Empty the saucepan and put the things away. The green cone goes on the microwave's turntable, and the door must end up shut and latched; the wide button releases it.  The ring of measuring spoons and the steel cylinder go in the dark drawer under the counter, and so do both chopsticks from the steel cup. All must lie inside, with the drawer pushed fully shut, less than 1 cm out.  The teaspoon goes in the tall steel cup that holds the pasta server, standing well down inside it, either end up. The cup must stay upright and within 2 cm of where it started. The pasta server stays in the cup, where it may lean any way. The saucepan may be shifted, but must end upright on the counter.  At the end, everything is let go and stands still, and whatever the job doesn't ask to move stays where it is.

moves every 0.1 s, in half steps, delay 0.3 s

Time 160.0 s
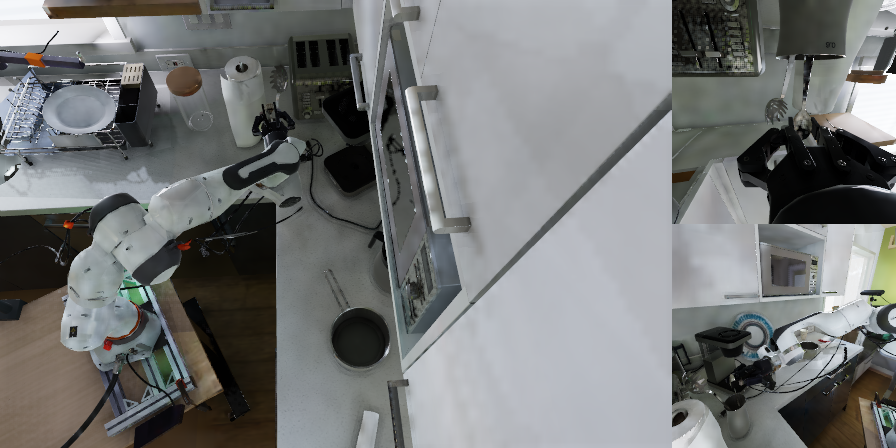C563 R448767493476492597403499476033e392716352

R501530497
R501536497
R500528500
R501520497
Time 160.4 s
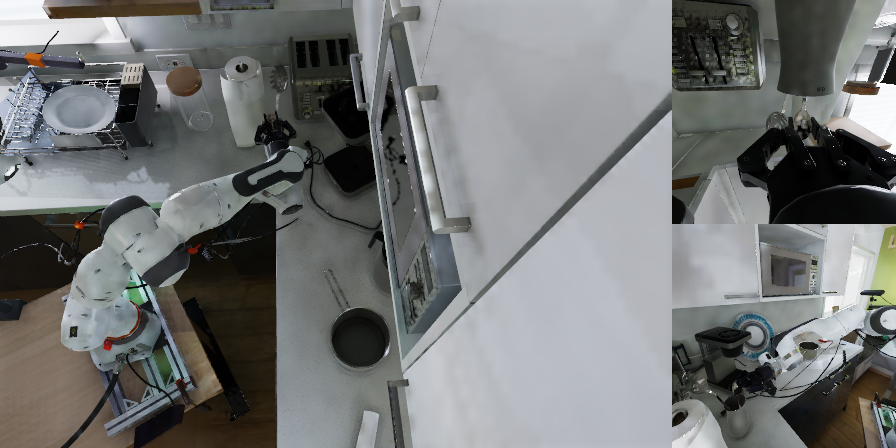C563 R448775492475493597403498475033e396719352

R501514497
R499518498
R500514500
R500512500
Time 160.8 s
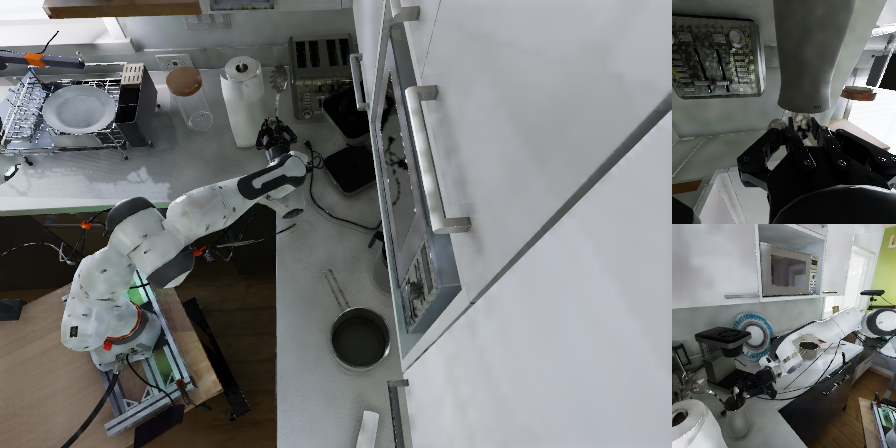C563 R449780492475493597403498475033e398721352

R499512498
R499516498
R499516498
R500508500
